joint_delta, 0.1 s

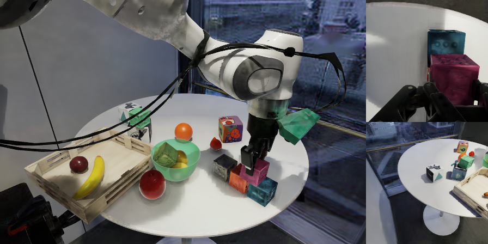R joints -27 42 5 -85 -4 126 -112, 657 -278 90, -1 -1 -100, -100 -2 1, 45. Camera 185 -485 494, 61 63 -48, 72 -69 0

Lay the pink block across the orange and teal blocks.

R498500505503500497500460
